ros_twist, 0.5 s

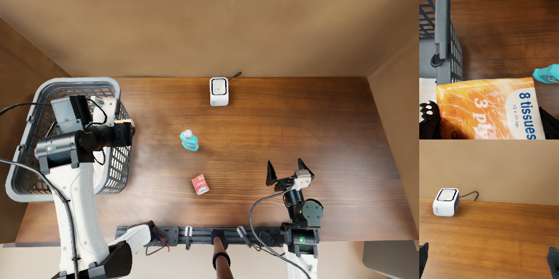R 248 -239 183, 99 10 -5, 10 -99 0, 104. L 318 307 317, 54 -3 -84, -3 -100 1, 76. Camera 68 27 885, 36 1 -93, 0 -100 0

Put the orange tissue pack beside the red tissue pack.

right_twist: {linear: {x: 0.000, y: 0.000, z: 0.000}, angular: {x: 0.00, y: 0.00, z: 0.00}}
right_gripper: {position: 0.104}
left_twist: {linear: {x: -0.089, y: -0.145, z: -0.225}, angular: {x: -0.04, y: -0.03, z: -0.61}}
left_gripper: {position: 0.071}
